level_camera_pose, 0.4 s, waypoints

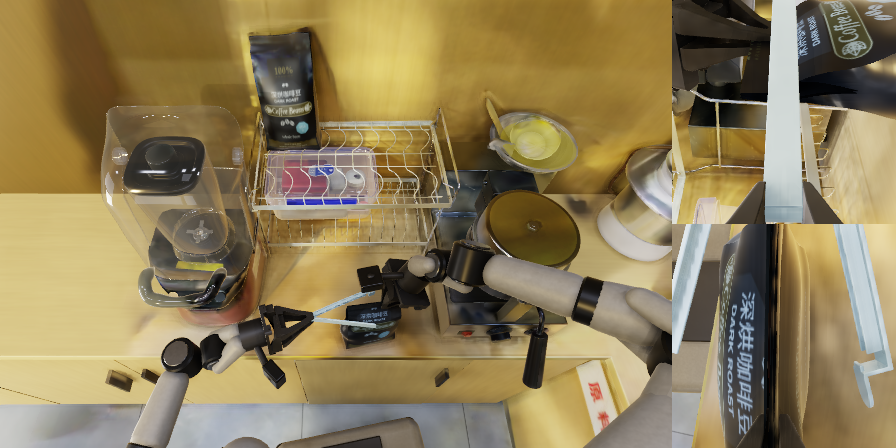R 109 774 303, -40 90 -16, -19 8 98, 4. L -51 773 271, 95 8 32, -4 99 -11, 13. Base. Camera 916, 1 84 54, 100 -1 0
R527693326460590484481508598004 L487693318595508532496599489013 B500500500

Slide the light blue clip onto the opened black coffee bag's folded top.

R527694326460590484481509598000 L491693319595508532495599489000 B500500499
